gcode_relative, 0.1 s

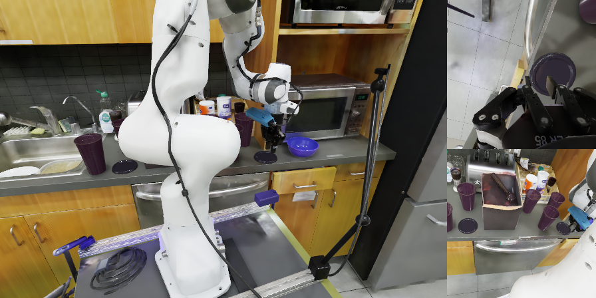R 316 -432 224, 0 1 -100, 99 12 0, 32. Camera -459 74 710, 82 -31 -48, -35 -94 0

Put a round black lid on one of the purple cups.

G91 G1 X-0.3 Y0.1 Z-2.8 A0.2 B-0.1 C-0.1 S31.4
